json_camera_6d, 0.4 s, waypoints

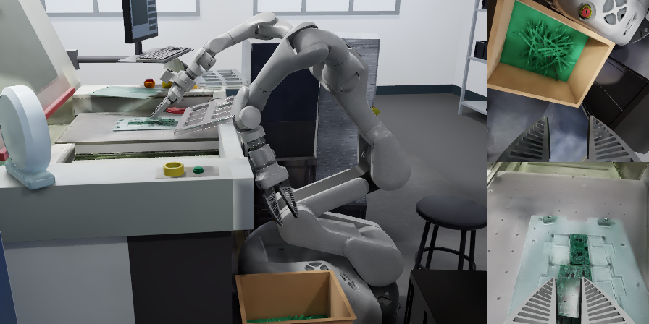R -394 -208 2183, -67 70 25, -10 -41 91, 29. L 139 174 1550, 39 92 8, 83 -39 39, 50. Camera 599, 0 -94 -34
{"right": {"position": [-0.394, -0.208, 2.183], "rotation": [-0.734, -0.585, -0.343, -0.096, -0.412, 0.906], "gripper": 0.029}, "left": {"position": [0.139, 0.174, 1.550], "rotation": [-0.388, 0.083, 0.918, 0.835, -0.390, 0.388], "gripper": 0.050}}

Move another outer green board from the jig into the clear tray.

{"right": {"position": [-0.249, -0.234, 2.119], "rotation": [-0.858, -0.488, -0.158, 0.025, -0.349, 0.937], "gripper": 0.018}, "left": {"position": [0.139, 0.174, 1.550], "rotation": [-0.388, 0.084, 0.918, 0.835, -0.389, 0.388], "gripper": 0.050}}
